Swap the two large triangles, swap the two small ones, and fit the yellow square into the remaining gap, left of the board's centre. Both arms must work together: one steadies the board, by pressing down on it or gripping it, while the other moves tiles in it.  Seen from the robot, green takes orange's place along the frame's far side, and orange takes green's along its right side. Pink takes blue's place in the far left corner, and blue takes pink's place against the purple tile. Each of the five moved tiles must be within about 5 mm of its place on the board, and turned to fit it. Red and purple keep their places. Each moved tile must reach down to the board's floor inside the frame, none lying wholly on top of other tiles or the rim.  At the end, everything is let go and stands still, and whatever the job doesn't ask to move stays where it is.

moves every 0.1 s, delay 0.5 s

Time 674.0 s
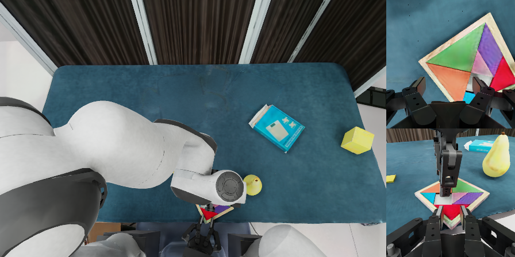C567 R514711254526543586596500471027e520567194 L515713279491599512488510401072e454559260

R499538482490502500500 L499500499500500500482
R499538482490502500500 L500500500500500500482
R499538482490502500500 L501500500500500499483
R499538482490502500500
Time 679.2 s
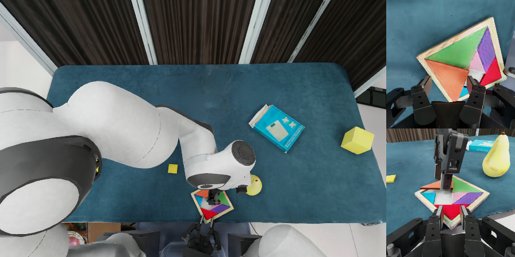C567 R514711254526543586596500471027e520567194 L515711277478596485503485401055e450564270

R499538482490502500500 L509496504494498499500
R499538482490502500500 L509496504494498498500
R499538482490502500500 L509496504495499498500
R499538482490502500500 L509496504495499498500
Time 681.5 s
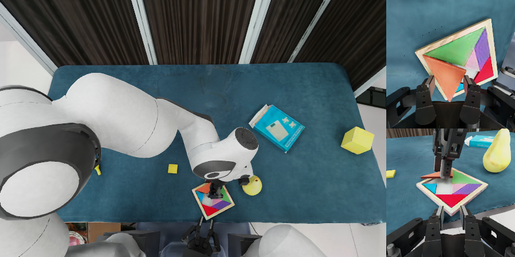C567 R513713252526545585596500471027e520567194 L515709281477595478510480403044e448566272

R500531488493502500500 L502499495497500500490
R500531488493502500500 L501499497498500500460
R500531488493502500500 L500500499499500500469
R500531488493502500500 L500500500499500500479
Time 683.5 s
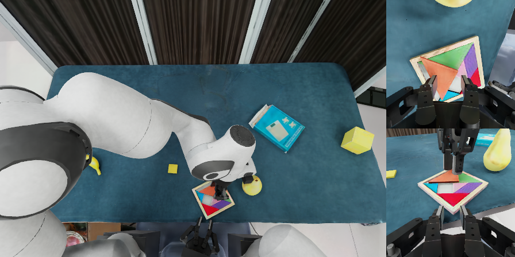C567 R512711252526548584595501470027e522565197 L521707277489596476522479405039e446564270

R510501510498500497500 L491499503514490498509
R509502509498499497500 L492499504513490498509
R509503509498499498500 L492499504513491498500
R508504507 L492499504511494499500
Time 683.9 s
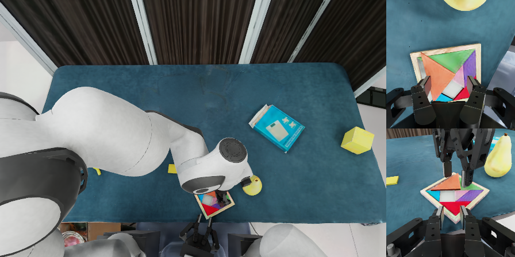C567 R512707256527549583595501469027e525561202 L521708275496599486538488408057e448560263

R508506507 L492500504509497499500
R508508507497501499500 L493502505508499500500
R508508506497501499500 L493503505507499499500
R508508505497502499500 L494502504506499499500
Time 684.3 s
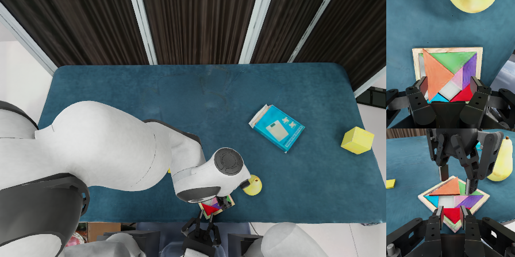C567 R513707258526549583595500470027e525560205 L521708274499600492546493412066e451558258

R508508504 L496500502505499499500
R507508502 L496499501505500499500
R507508502 L496499501505500499500
R507508502 L496499501505500499500
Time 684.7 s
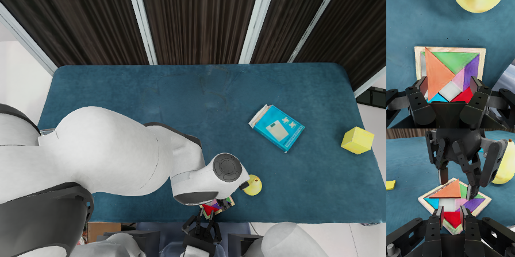C567 R514707260526549583596499470027e525560205 L520709275499600495548497412066e452557257

R507507502 L496498501504499499500
R506506502 L496497501503500500500
R504504502 L496497502503500500500
R501503501 L497497503
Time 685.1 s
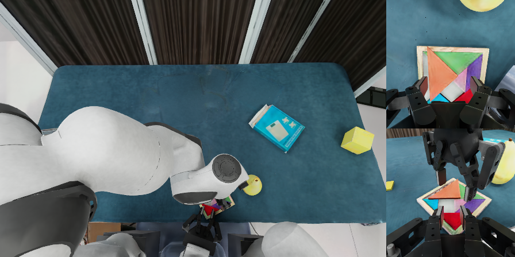C567 R514707260527549583595499470027e525560206 L520709275499600496548497412066e453558257

L498498502
R498501500
R497500499
R496499499 L502501498
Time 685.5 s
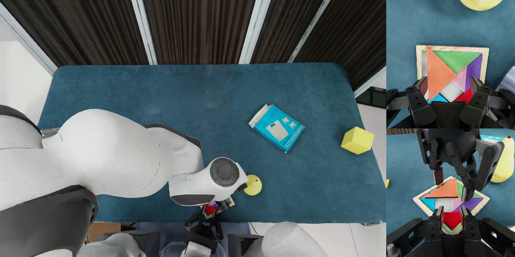C567 R516708261528551581595498468027e524561206 L520709275500600499549499413066e453557256

R496499499 L502501498
R497499500 L502502498
R498499500 L502501498
L502501498
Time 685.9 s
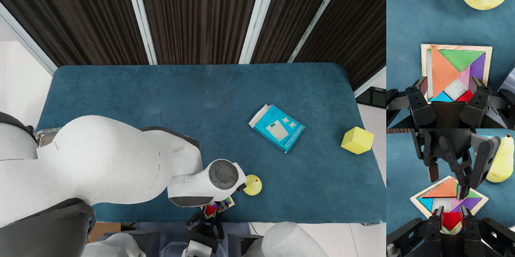C567 R517709261528551581595497468027e523561205 L519708276500600501549501413066e453556253

L502501498
L502501498
L502501498
L502501498
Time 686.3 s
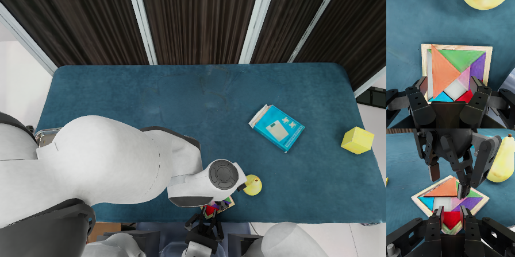C567 R516709261528551582595498469027e524561205 L519708276500600501549501413066e453556253

L502501498
L502502498
L501502499
L501501499
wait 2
L501500502
L501500502
L501500502
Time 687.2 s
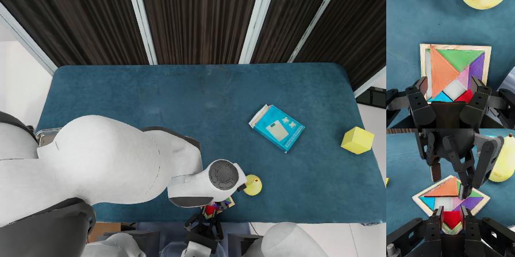C567 R516709261528551582595498469027e524561205 L519709275500600500548500412066e453556254

R500501501 L501500502
R500502501501500500500 L501500502
R500504501
R500505501
R500505501
R500506500
R500507499
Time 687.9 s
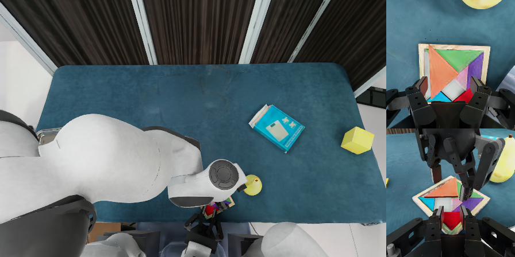C567 R516709261528550582595498469027e523561205 L519709275500600500549500413066e453556254

R499508499
R499511497
R499514495
R499519492
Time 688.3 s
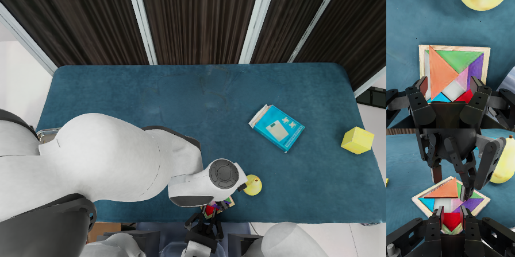C567 R516709262528549582595497469027e523562204 L519709275500600500549500413066e453557254

R499523489
R499526487e476521487
R499531484e474524486
R499534482497500503500
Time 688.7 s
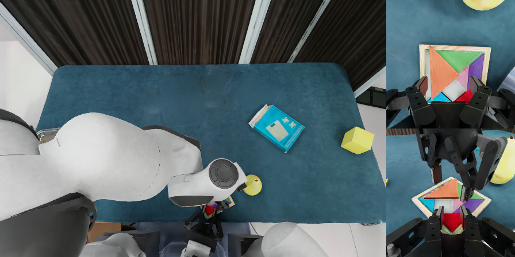C567 R516710262528549582595497469027e521563203 L519709275500600500549500413066e453557254

R499537479495501503500
R497537476493501503500
R495538472491501503500
R493538469490501503500
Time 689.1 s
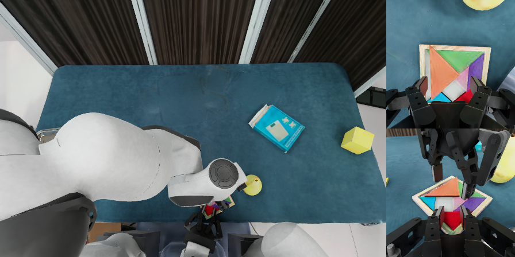C567 R515711262528545585595497470027e519565201 L519709275500600500549500413066e453557254

R492539466489501504500
R490539464488500504500
R488540462488500504500
R487540460487499504500
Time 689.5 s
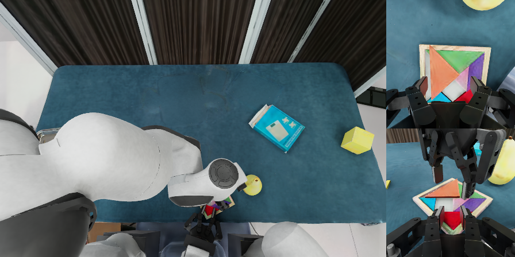C567 R515711262528541587595498470027e516568199 L519709275500600500549500413066e453557254

R486540460487499504500e486513495
R486541461486499504500e487513496
R486541462486499504500
R500500500500500500500
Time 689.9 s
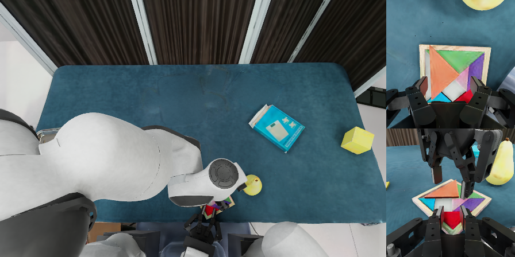C567 R515711261530539587595498468027e515569198 L519709275500600500549500413066e453557254

R500500500
R503499505
R503500504
R503500504
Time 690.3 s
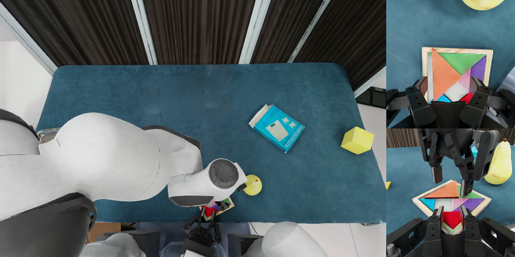C567 R515711260530538587595498468027e515569197 L519709275500600500549500413066e453557254

R502500503
R502501502
R502501502
R502501501
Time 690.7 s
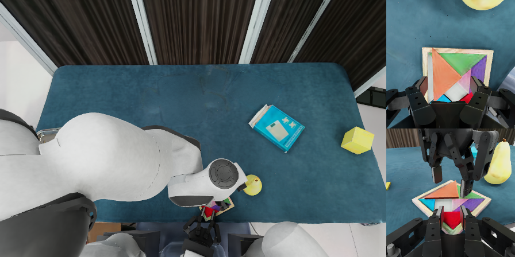C567 R515710260531538587595498467027e515569197 L519709275500600500549500413066e453557254

R502499502497498501500 L500500501
R502497502494498502500
R501496498491499503500 L500500502
R501495493488499504500 L500500502
R500495490488499505500 L501500503
R500495489488499505500 L501501503
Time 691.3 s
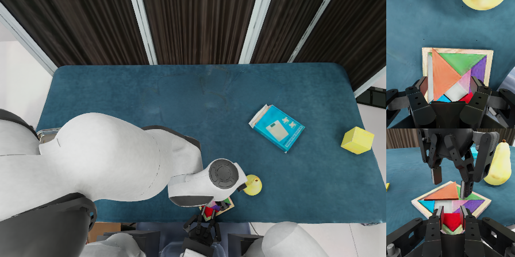C567 R515710261531537588595498468027e515569198 L519709275500600500549500413066e453557254

R501496490490500504500
R501496492492500503500
R501497494494501502500
R501498496495501502500 L500501498
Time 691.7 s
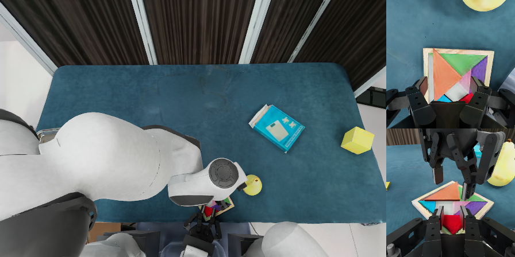C567 R515710262529542586595497470027e517567199 L519709276500600500549500413066e453557255

R501498496496501502500
R501498497496501502500
R501498498497501501500
R501498499
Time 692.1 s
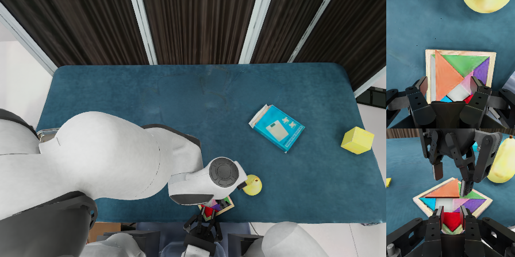C567 R515710260527547584596497470027e520564202 L519709277500600501549500413066e453557255

hold
hold
hold
hold
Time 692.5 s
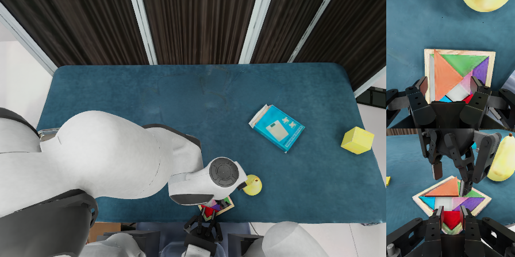C567 R515710260527550582595498470027e522562204 L519709276500600500549500413066e453557255

hold
hold
hold
hold
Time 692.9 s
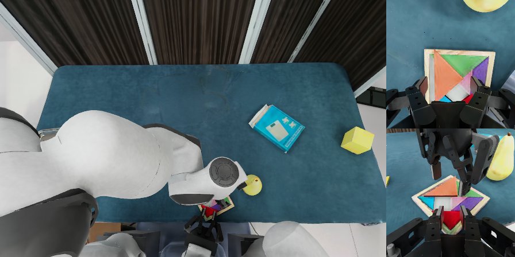C567 R515709259528551581595498469027e524561206 L519709276500600500549500413066e453557255

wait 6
R498501500
R498501500
R497501499
R496501499
R497500499
R498500499
hold
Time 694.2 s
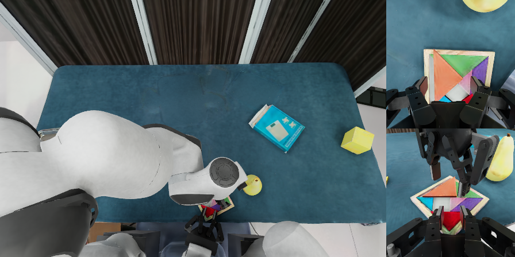C567 R516709260528550582595497469027e523561206 L519709276500600500549500413066e453557255

hold
hold
hold
R499500498
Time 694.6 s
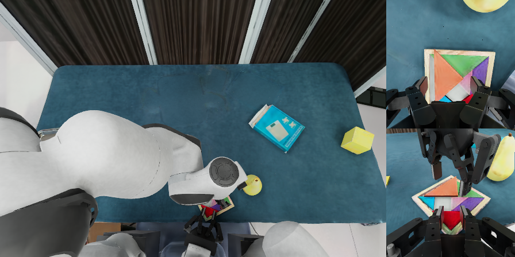C567 R515709260527550582595497470027e523561205 L519709276500600500549500413066e453557255

R497500496
R496501495
R497501495
R499502496
R501503496
R502503497
R502502496
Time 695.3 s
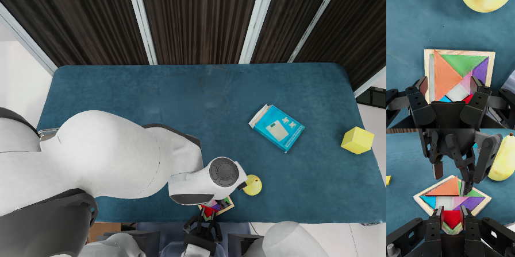C567 R514709259527551582595498470027e523562205 L519709276500600500549500413066e453557255

R502502496
R502502496
R502501496
R501501496
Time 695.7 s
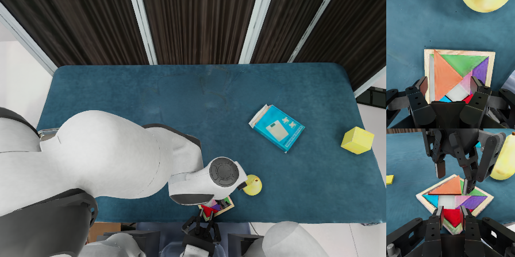C567 R513710259526550582596498471027e523562205 L519709276500600500549500413066e453557255

R501501498
hold
hold
hold
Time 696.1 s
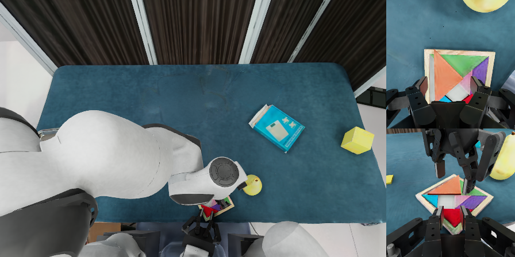C567 R514710259527550582595498470027e522562204 L519709276500600500549500413066e453557255

R501501501
R502502501
R502503501
R501504501
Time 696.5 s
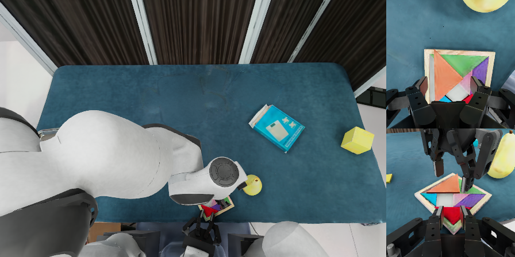C567 R514710258527550582595498470027e522562204 L519709276500600500549500413066e453557255

R501506500
R500508499
R500512497
R500517495
R500521494
R500524492
R500527491
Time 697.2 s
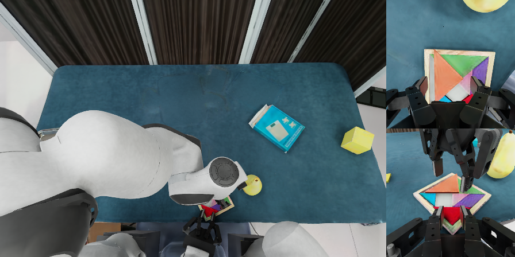C567 R514710258528550582595497470027e521563203 L519709276500600500549500413066e453557255

R500528491497500501500
R500530489496500502500
R500533488495500502500e476520492
R500534487494500502500e476521493
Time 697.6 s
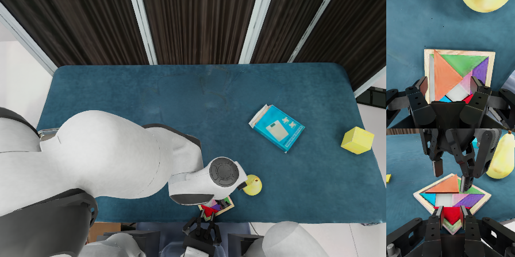C567 R514711258528548583595498469027e520564202 L519709276500600500549500413066e453557255

R500535487493500502500
R500537486491500502500
R500537486491501502500
R500537486490501502500
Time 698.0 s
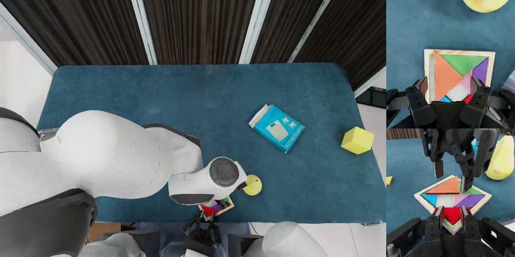C567 R514711258528544585595499470027e518566200 L519709276500600500549500413066e453557255

R500537486490501502500
R500537486490501502500
R500537486490501502500
R500537486490501502500
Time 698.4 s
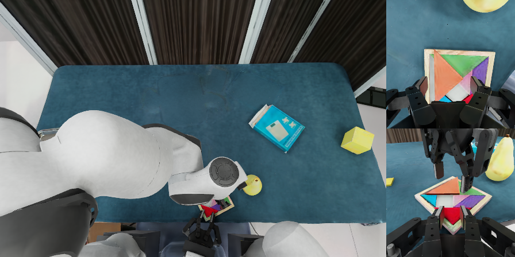C567 R514711258527542587596499471027e517567200 L519709276500600500549500413066e453557255

R500537486490501502500
R500537486489501503500
R500536487489501503500 L501503500
R500535487489501503500 L501505500500502500500
R500534487489501503500 L501507500
R500534487489501503500 L501509500
R500534487489501503500 L502509500
R500534487489501503500 L503510500
R500534487489501503500 L504509499
R500534487489501503500 L505509499
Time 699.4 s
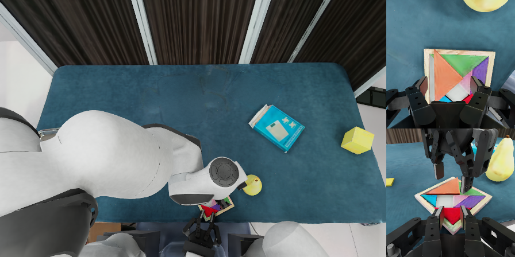C567 R514711258527542587596499471027e517567199 L519709276500600500548500413066e453557255

R500534487489501503500 L506508499
R500534487489501503500 L507507500
R500534487489501503500 L508506500
R500534487489501503500 L508506500
